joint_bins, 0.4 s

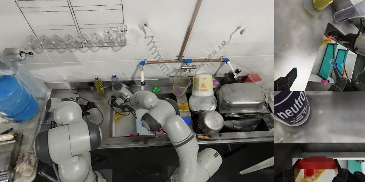R joints 34 58 1 -79 -16 148 46, 646 120 -22, 25 0 -97, 0 -100 0, 73. L joints 85 -15 -71 -148 -71 128 43, 461 313 164, 31 -51 -80, 32 -74 60, 80. Camera -122 16 1250, 56 -3 -83, -5 -100 0

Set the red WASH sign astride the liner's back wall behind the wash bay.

129 130 127 128 129 130 128 96 128 128 128 128 128 128 128 231
